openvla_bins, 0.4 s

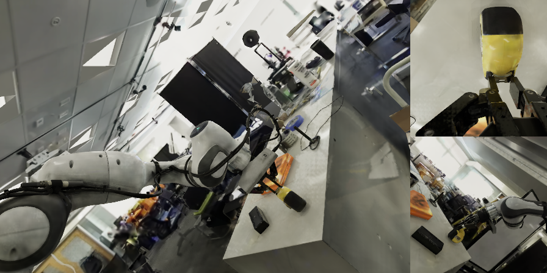R 232 170 763, 73 56 39, -61 79 1, 23. Camera 442, -75 -65 -8

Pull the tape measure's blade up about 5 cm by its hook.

116 119 127 128 128 128 0
